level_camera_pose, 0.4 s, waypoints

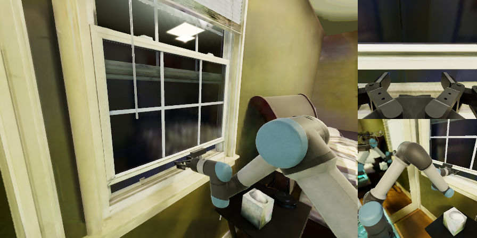R 18 403 771, -63 21 75, 77 0 64, 84. Camera 718, 0 20 98, 100 0 0
R504601443437521575577500564084

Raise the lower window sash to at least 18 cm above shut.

R504592444437521575577501564085
